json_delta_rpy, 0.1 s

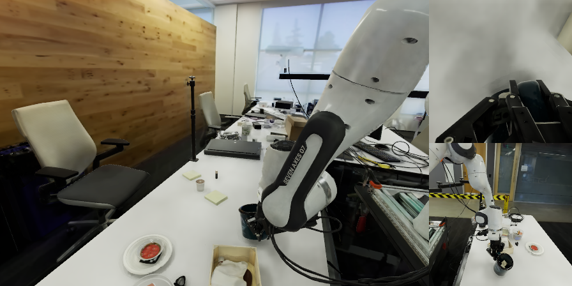R 452 -4 57, 7 -18 -98, 88 47 -2, 26. Camera 474 556 564, 24 -91 -33, -97 -25 1

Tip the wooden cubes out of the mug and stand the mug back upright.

{"arm": {"position": {"x": -4.8, "y": 0.4, "z": 3.2}, "rotation": {"roll": 1.5, "pitch": 0.4, "yaw": -1.3}, "grip": 0.00}}
